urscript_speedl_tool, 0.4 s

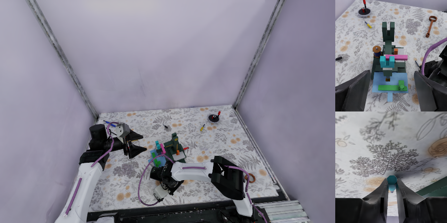R 49 866 294, 13 98 12, -65 -1 76, 12. L -130 590 373, 93 14 35, 36 -1 -93, 66. Camera 879, -1 72 70, 100 2 0

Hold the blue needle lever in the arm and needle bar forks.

speedl(in_tool([-0.044, 0.008, -0.125, -0.01, -0.01, -0.02]), a=5) # right
rq_move(255) # right
speedl(in_tool([0.000, 0.000, 0.000, 0.00, 0.00, 0.00]), a=5) # left
rq_move(59) # left
